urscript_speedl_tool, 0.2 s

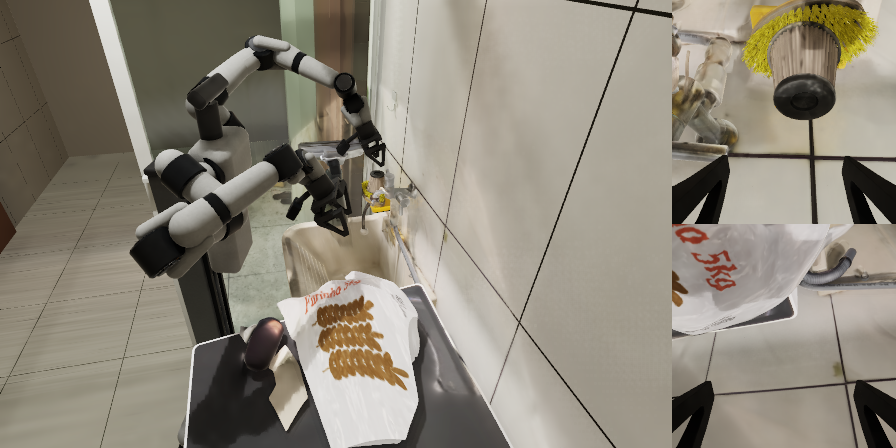R 24 547 813, 55 83 -6, 10 0 99, 89. L 138 574 1216, 42 91 1, -13 5 99, 72. Camera 1107, 0 56 83, 100 0 0

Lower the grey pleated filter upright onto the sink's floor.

speedl(in_tool([0.000, 0.000, 0.000, 0.00, 0.00, 0.00]), a=5) # right
rq_move(3) # right
speedl(in_tool([0.076, 0.068, 0.021, -0.01, 0.24, 0.37]), a=5) # left
rq_move(51) # left
